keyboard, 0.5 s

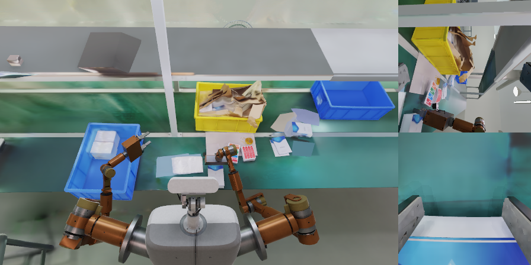R 140 1342 632, 0 97 23, 100 0 1, 55. L -277 1103 678, 69 9 72, 6 -100 6, 84. Camera 1380, 2 84 55, 100 -2 0

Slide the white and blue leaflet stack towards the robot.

R> a7 r1 s61 k2 q5 x1 L> d118 f38 s76 k2 e14 j2 x14
